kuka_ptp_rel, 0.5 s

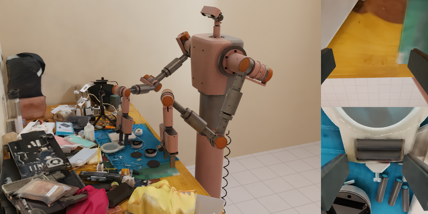R joints 152 -106 -121 -39 18 93 22, 548 -35 34, 11 2 -99, 18 -98 0, 56. L joints -114 -84 104 -110 -14 133 -18, 442 414 125, -3 1 -100, -4 -100 -1, 78. Camera 947 1674 881, -32 -88 -34, -94 34 0

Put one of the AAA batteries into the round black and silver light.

R: PTP_REL {A1 0.12, A2 -0.08, A3 0.15, A4 0.12, A5 0.07, A6 0.00, A7 -0.20}
R: GRIP(44.9)
